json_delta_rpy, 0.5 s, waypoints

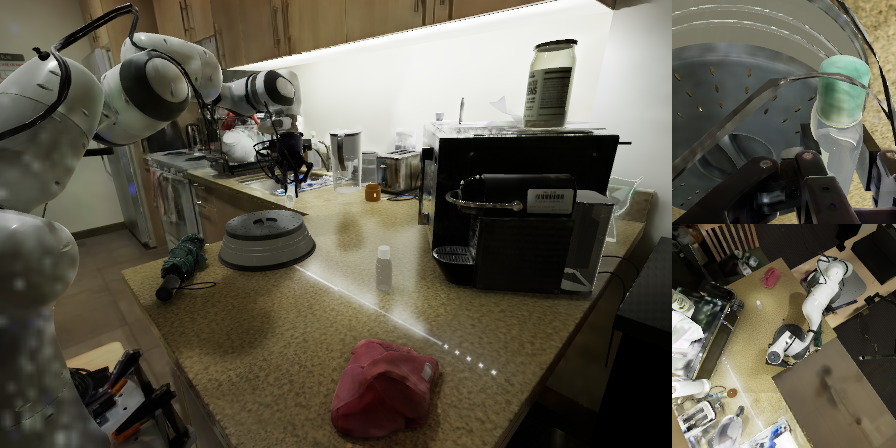R 619 259 137, -24 -27 -93, 74 -67 0, 24. Camera 90 -526 379, 62 70 -34, 74 -67 -4

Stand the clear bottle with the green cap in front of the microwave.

{"arm": {"position": {"x": 11.9, "y": -31.1, "z": 24.5}, "rotation": {"roll": 9.5, "pitch": -10.9, "yaw": 5.4}, "grip": 0.00}}
